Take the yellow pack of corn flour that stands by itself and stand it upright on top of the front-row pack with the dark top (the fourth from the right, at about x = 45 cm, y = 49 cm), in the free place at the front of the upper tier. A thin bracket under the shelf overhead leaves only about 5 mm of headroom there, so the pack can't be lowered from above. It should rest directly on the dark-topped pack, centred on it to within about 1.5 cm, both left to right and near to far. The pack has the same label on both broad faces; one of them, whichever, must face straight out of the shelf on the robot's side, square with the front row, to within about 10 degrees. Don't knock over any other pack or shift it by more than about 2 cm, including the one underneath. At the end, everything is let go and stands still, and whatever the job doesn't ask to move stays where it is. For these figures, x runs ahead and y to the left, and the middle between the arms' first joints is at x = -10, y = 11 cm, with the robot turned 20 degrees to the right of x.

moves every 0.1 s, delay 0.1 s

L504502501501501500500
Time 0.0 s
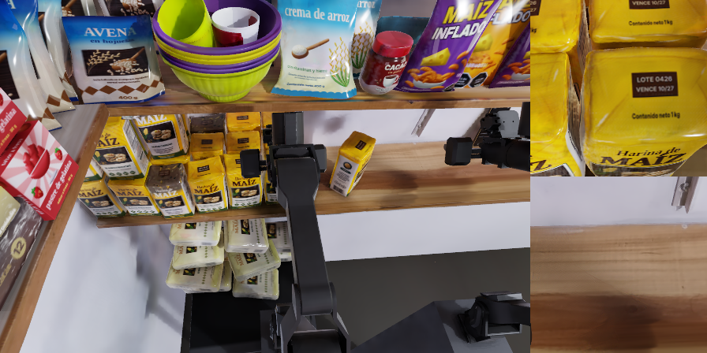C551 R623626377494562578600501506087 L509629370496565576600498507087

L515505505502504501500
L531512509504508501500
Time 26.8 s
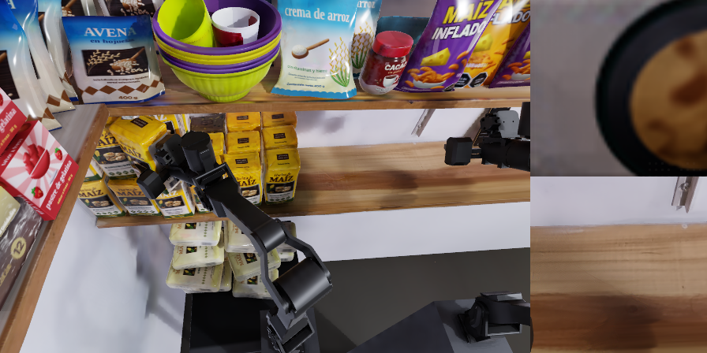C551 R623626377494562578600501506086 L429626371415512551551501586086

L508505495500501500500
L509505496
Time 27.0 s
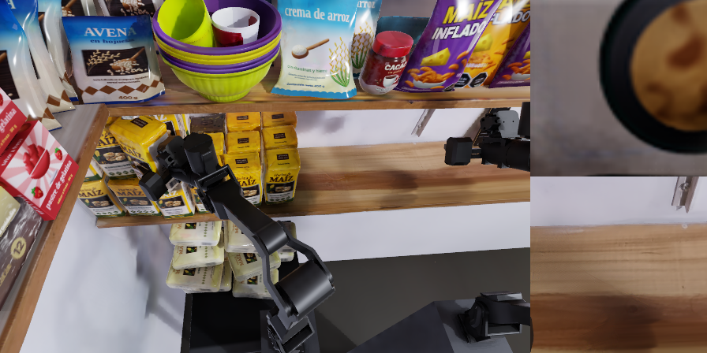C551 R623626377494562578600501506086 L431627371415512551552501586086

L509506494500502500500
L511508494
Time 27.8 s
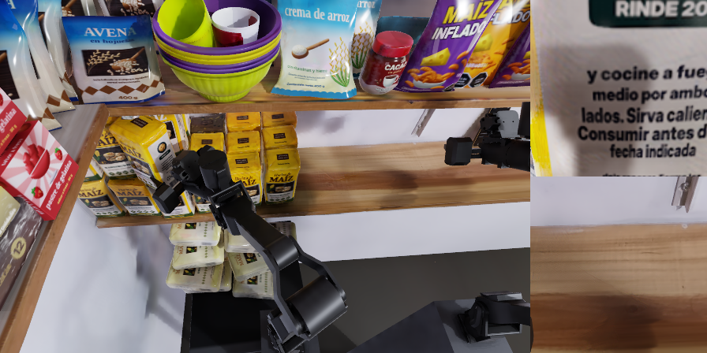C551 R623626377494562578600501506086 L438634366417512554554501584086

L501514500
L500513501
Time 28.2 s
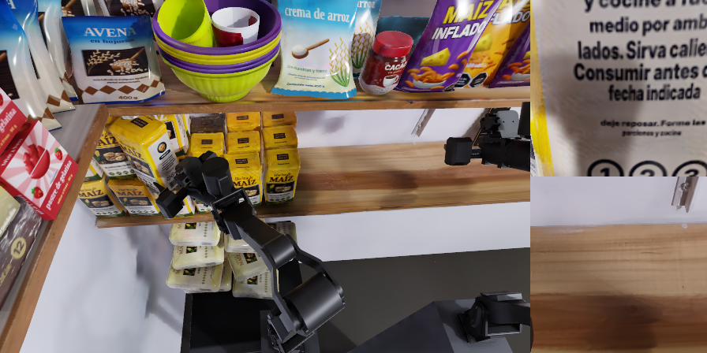C551 R623626377494562578600501506086 L438638366417512554555501584086

L502505501
L503504502499501500500
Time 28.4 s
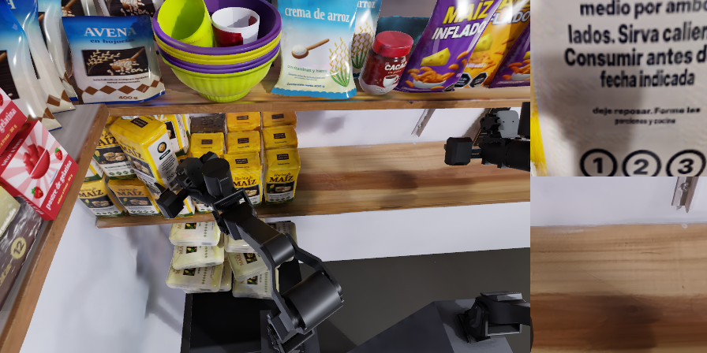C551 R623626377494562578600501506086 L439639367417512555555501584086

L507501503500502500500
L509501504500503500500
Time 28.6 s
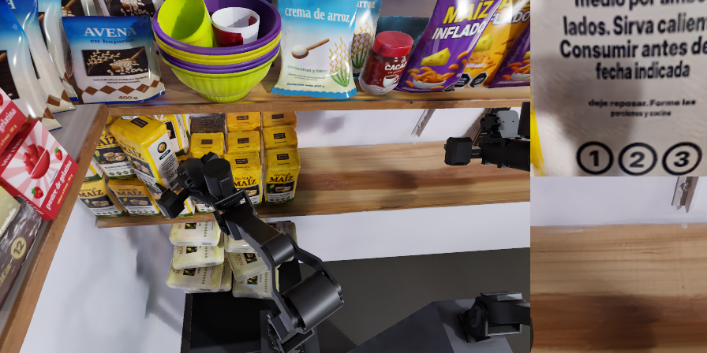C551 R623626377494562578600501506086 L439639367417512555555501583086

L511501505500503500500
L510502505500503500500
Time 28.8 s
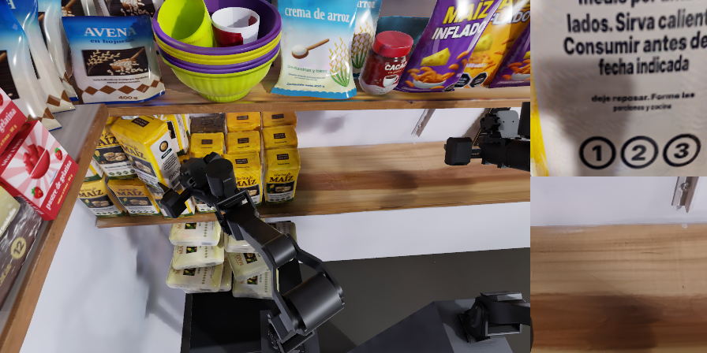C551 R623626377494562578600501506086 L441639367418512556556501583086

L510500505500503500500
L509501504
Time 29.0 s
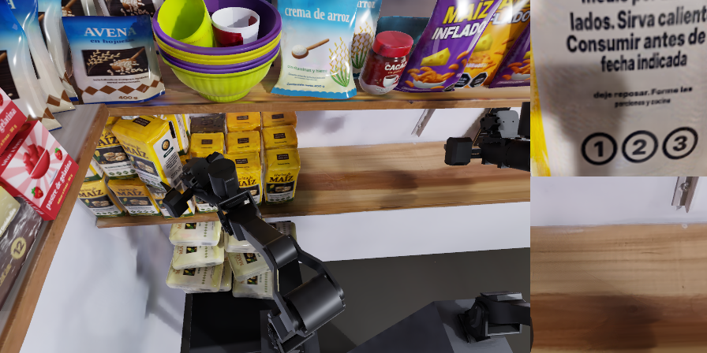C551 R623626377494562578600501506086 L442639368418511557557501582086

L509500504500503500500
L506500504
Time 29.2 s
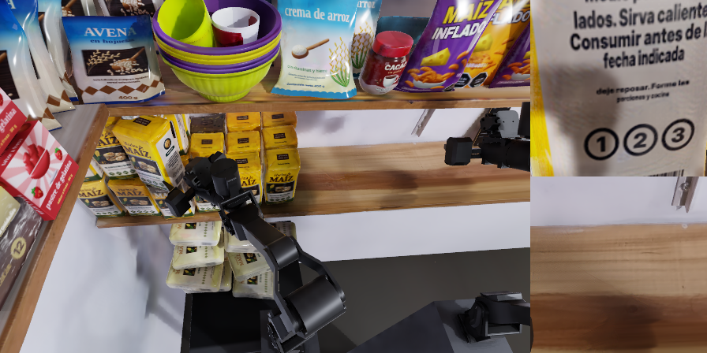C551 R623626377494562578600501506086 L444639368419512558558501581086

L505501504
L506500504500502500500
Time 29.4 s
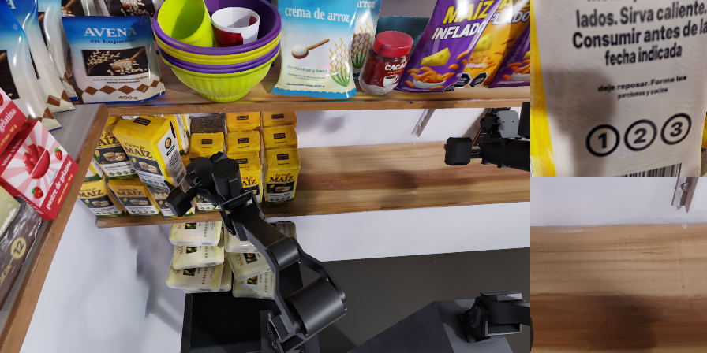C551 R623626377494562578600501506086 L444639368419512558559501581086

L507500505
L506501505500503499500
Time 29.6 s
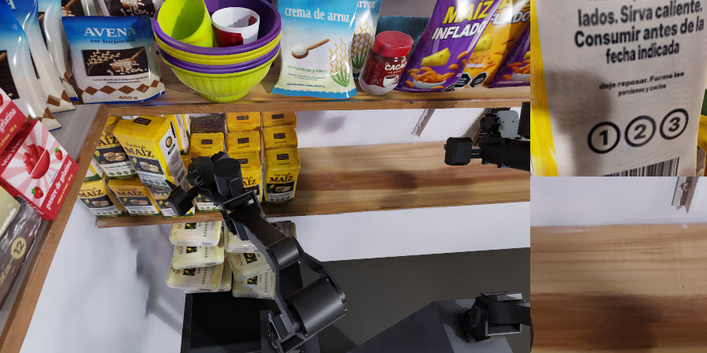C551 R623626377494562578600501506086 L445639369420512559559501581086

L505500505
L505500505
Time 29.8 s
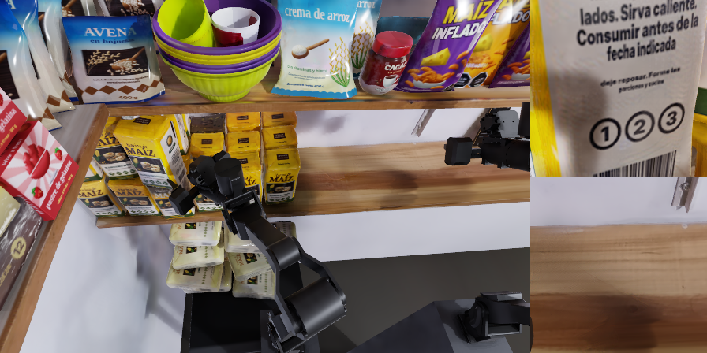C551 R623626377494562578600501506086 L446639370421512560560501580086

L506500505500502500500
L505500504
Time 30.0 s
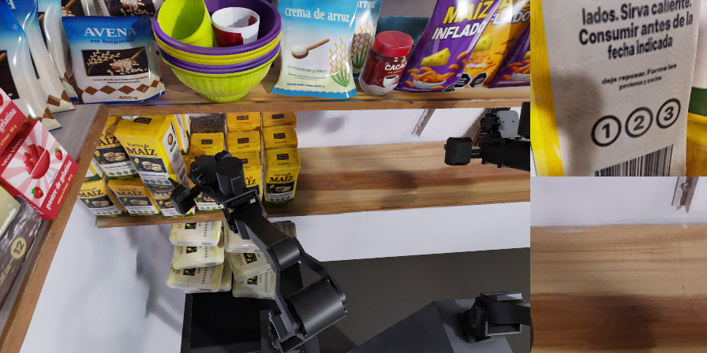C551 R623626377494562578600501506086 L447639370421512560561501579086

L504501504500502500500
L504501504
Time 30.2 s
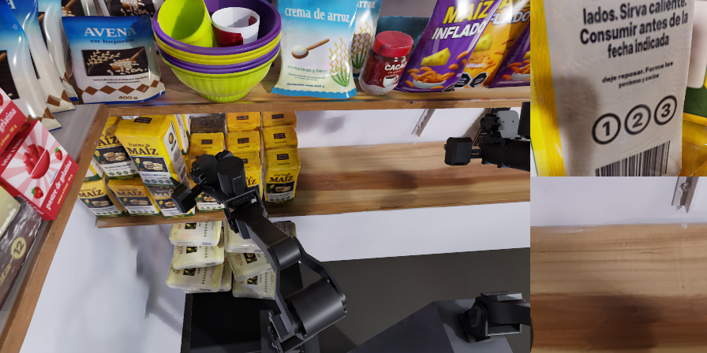C551 R623626377494562578600501506086 L448639371422512561562501579086

L505501504500502500500
L505501504
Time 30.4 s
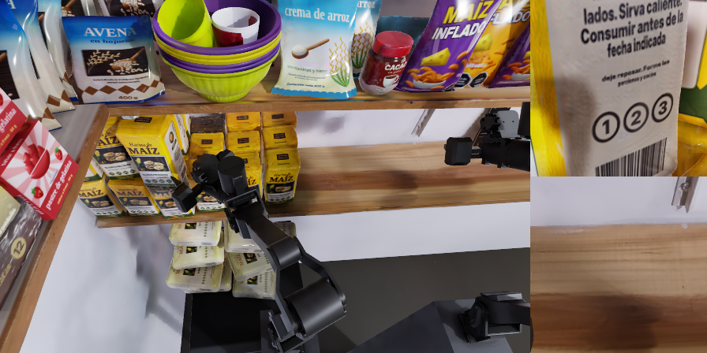C551 R623626377494562578600501506086 L448639372422512562562501578086

L504501503
L502500502
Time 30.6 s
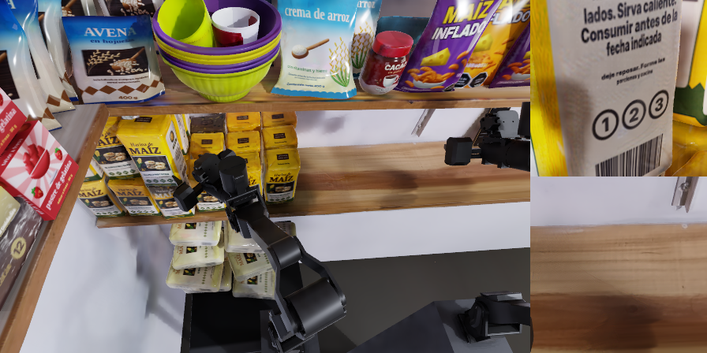C551 R623626377494562578600501506086 L449639372423512562563501578086

hold
hold
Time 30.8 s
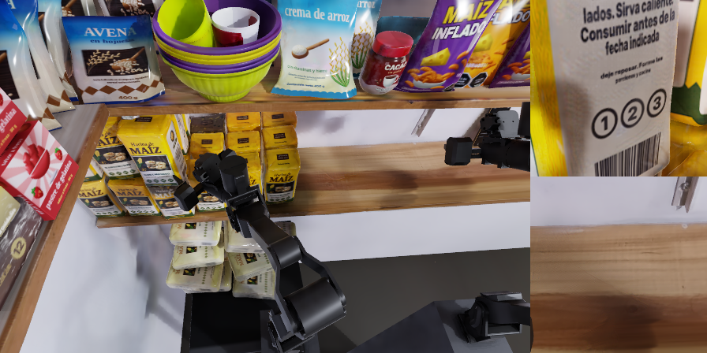C551 R623626377494562578600501506086 L449639372423512562563501578086

hold
L496501499
L492501497500499500500
L489501496500497500500
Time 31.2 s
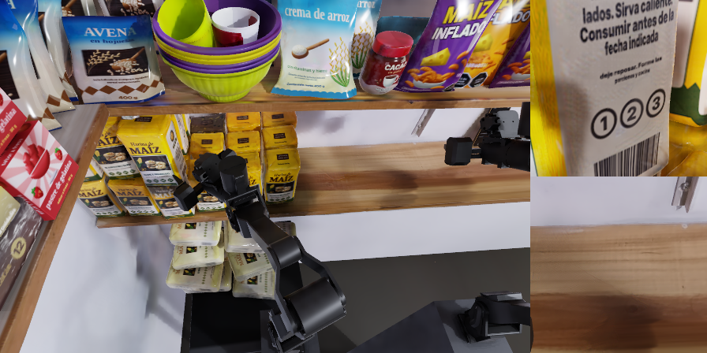C551 R623626377494562578600501506086 L449639372423512563563501577086

L492500497
L492499497
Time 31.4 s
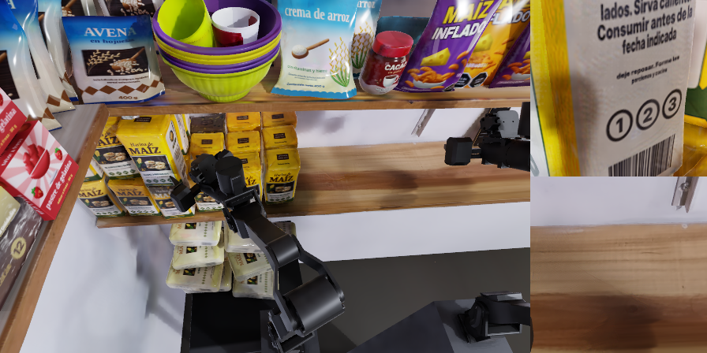C551 R623626377494562578600501506086 L447640372422512562562501578086

L492500497500498500500
L491500497500497500500
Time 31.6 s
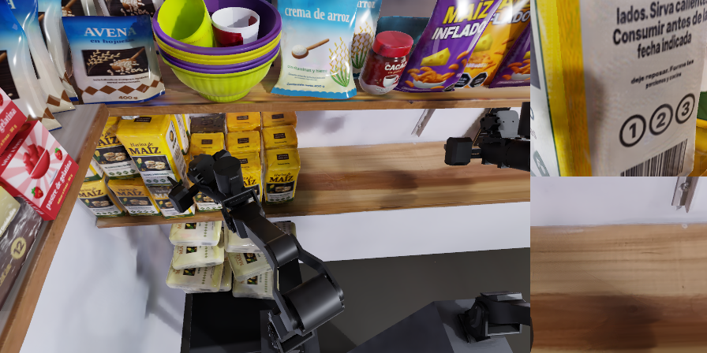C551 R623626377494562578600501506086 L445640371422512561561501579086

L492499497
L492500496500497500500
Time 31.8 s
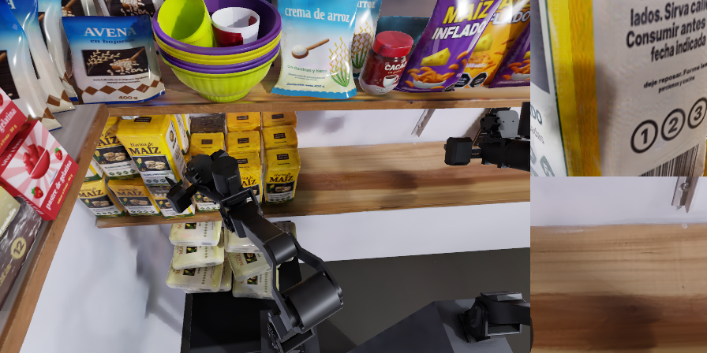C551 R623626377494562578600501506086 L444640371421512560561501580086

L495500497
L496500499
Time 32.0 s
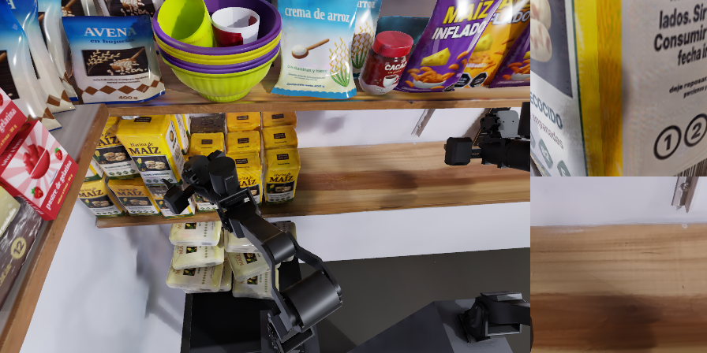C551 R623626377494562578600501506086 L443640370420512559559501581086

L495500501
L495500502
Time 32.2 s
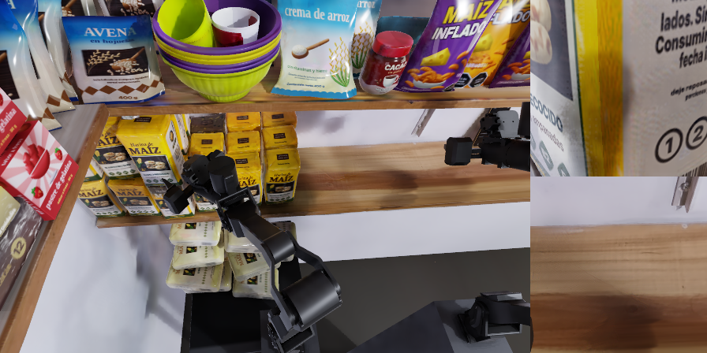C551 R623626377494562578600501506086 L442640370420512558559501581086

L495501501
L495499501500499500500
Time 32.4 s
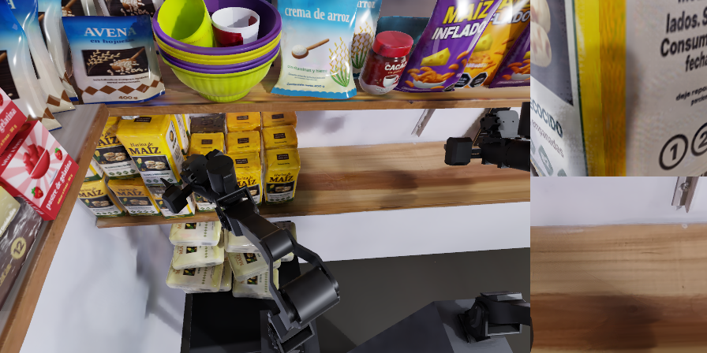C551 R623626377494562578600501506086 L441640371420512558559501581086

L495500501
L495500501500498500500
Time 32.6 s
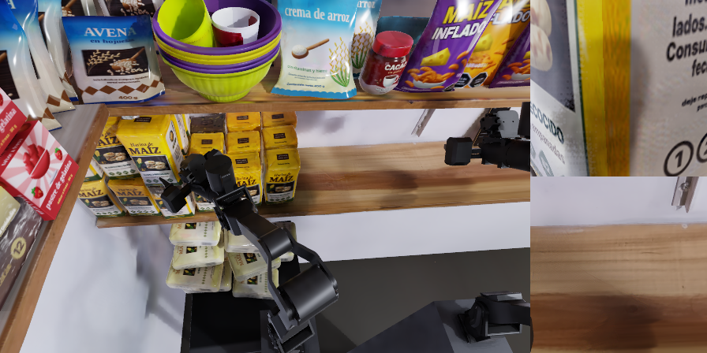C551 R623626377494562578600501506086 L440640371419512558559501581086

L495501501
L495499502
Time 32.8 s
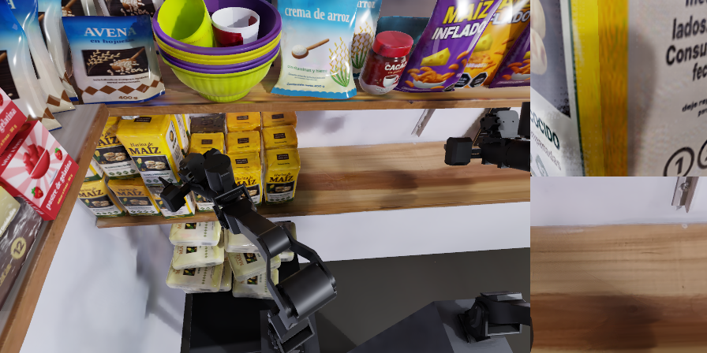C551 R623626377494562578600501506086 L440640372419513558558501581086

L495499501
L495499501
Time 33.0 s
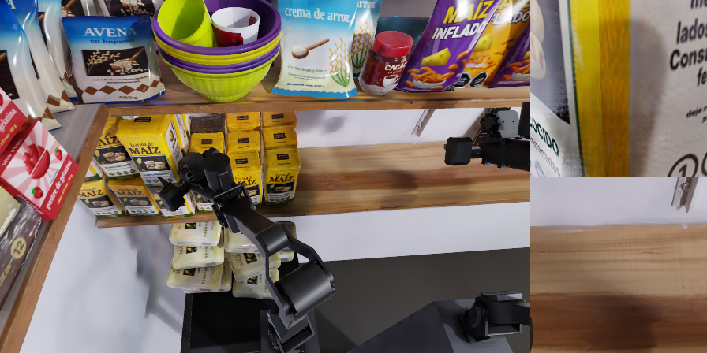C551 R623626377494562578600501506086 L439640372419513557558501582086

L496500501
L496499500
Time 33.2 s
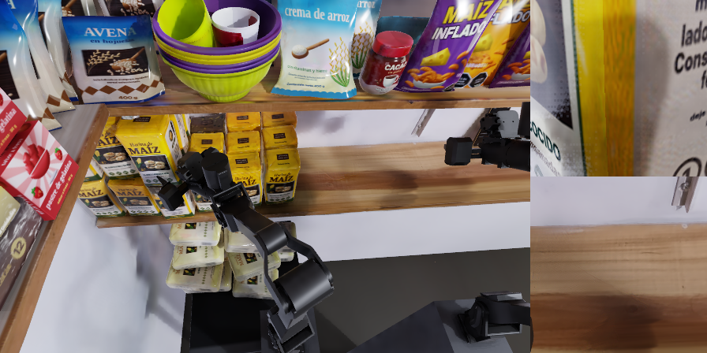C551 R623626377494562578600501506086 L438640373419513557558501582086

L498499500
hold
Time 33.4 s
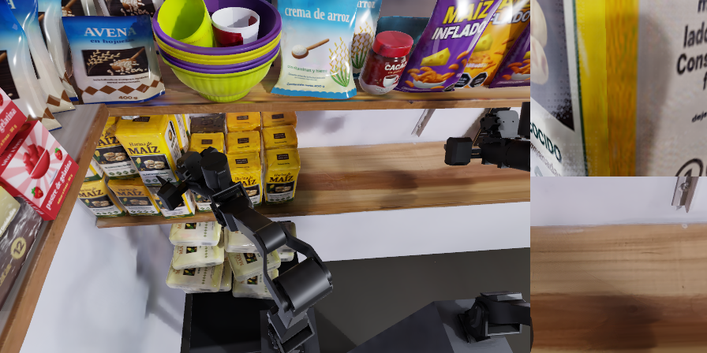C551 R623626377494562578600501506086 L438640373419513557558501582086

hold
L498499499
L498499499
hold
L502498496
L508493489501501501500
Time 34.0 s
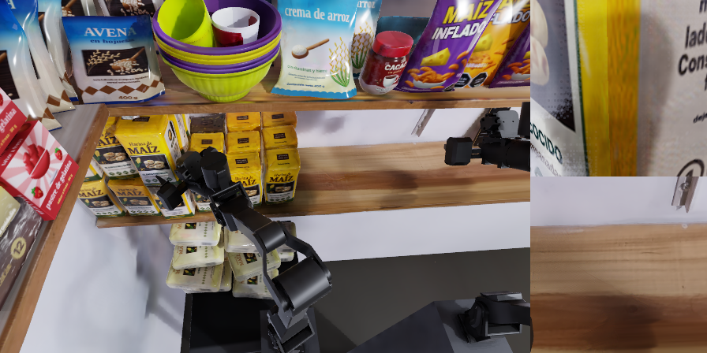C551 R623626377494562578600501506086 L438640373419513557558501582086

L516487479501503501500
L524484470501505501500
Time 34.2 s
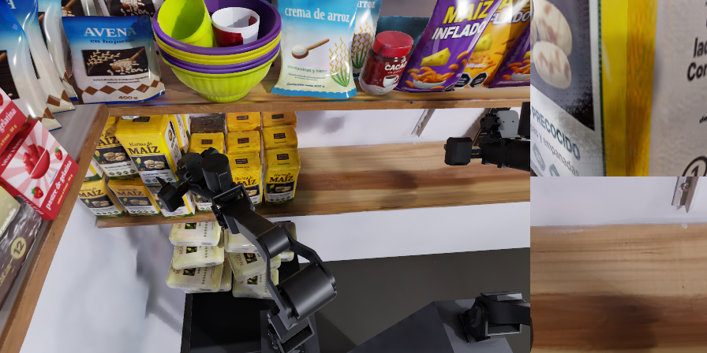C551 R623626377494562578600501506086 L440637369419511558558501581086

L529486466501506501500
L531490463501506501500
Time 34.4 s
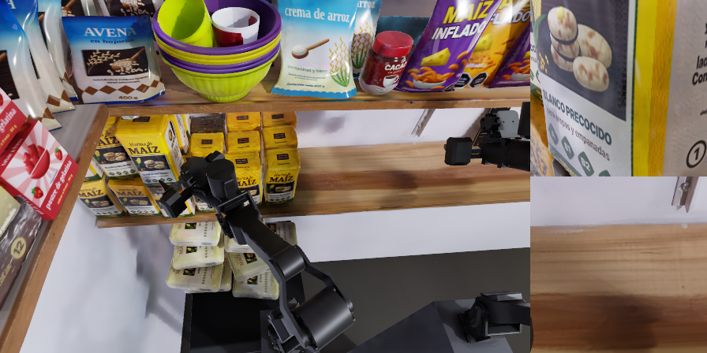C551 R623626377494562578600501506086 L444634364421510560561500579086

L531496465500506501500
L528500471500506501500
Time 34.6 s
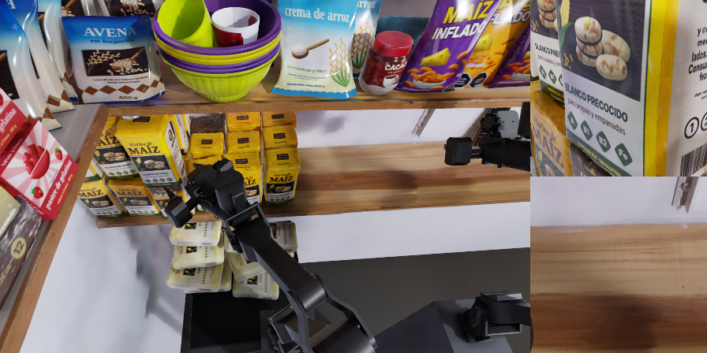C551 R623626377494562578600501506086 L450632356423509563564500577086

L521503477500505501500
L513503486501503500500
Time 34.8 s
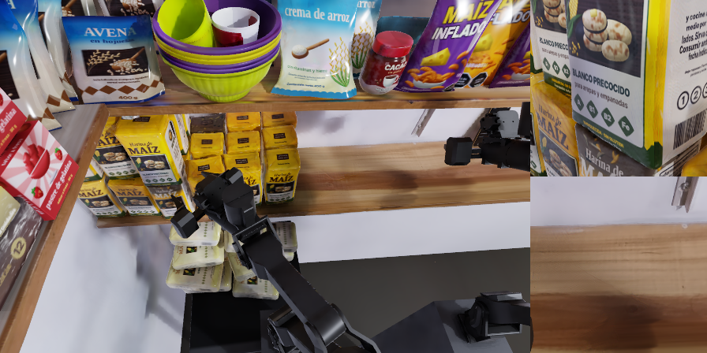C551 R623626377494562578600501506086 L455632351426509566566500575086

L506501495
L502501499
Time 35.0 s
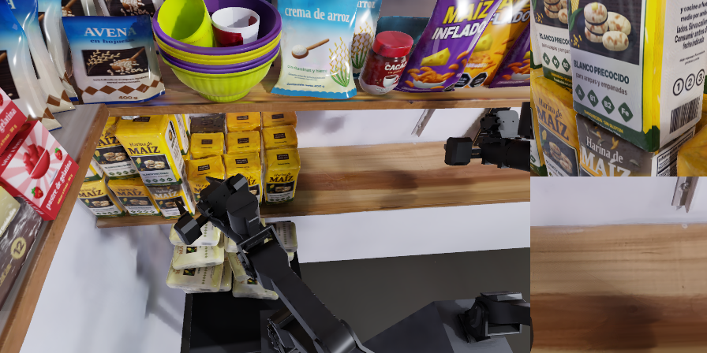C551 R623626377494562578600501506086 L457632349427508568568500573086

hold
hold
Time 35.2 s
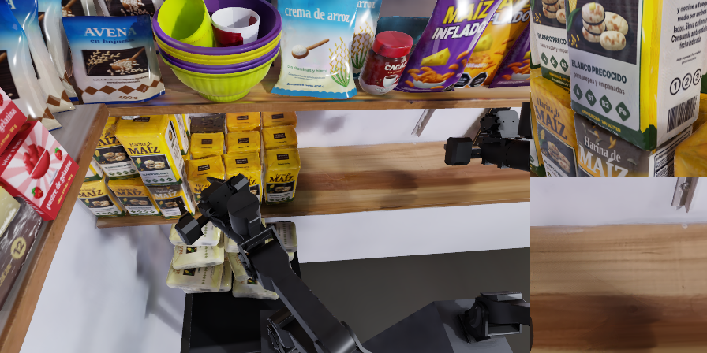C551 R623626377494562578600501506086 L458632349427508568568500573086

hold
hold
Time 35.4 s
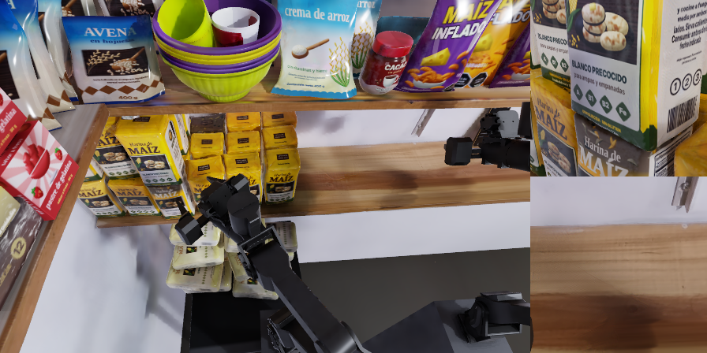C551 R623626377494562578600501506086 L458632348427508568568500573086

hold
hold
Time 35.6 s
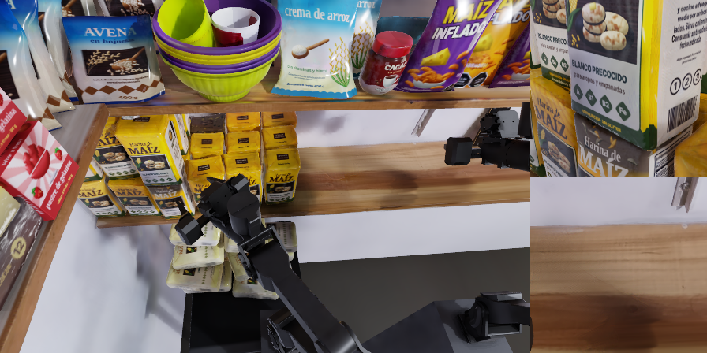C551 R623626377494562578600501506086 L458632348427508568568500573086

hold
hold
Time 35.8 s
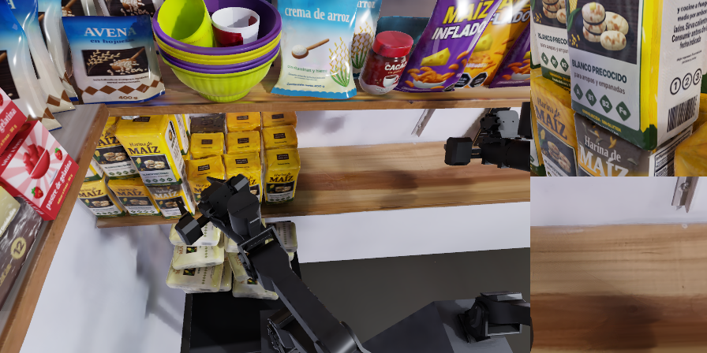C551 R623626377494562578600501506086 L458632348427508568568500573086

hold
hold
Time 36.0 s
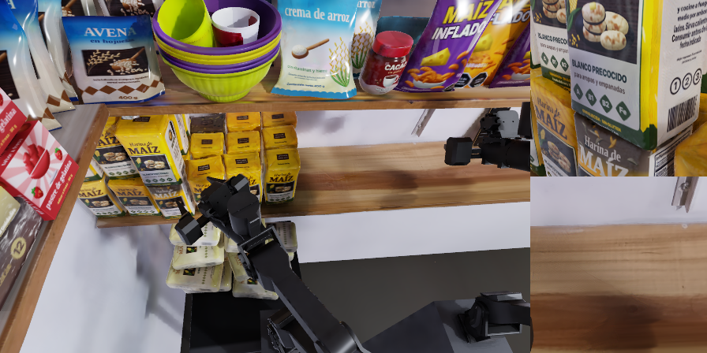C551 R623626377494562578600501506086 L458632348427508568568500573086

hold
hold
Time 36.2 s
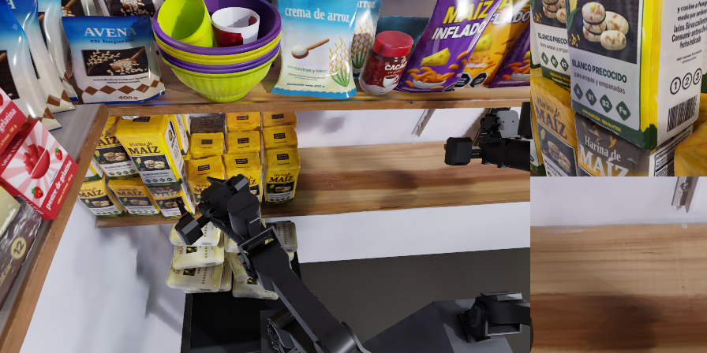C551 R623626377494562578600501506086 L458632348427508568568500573086

done
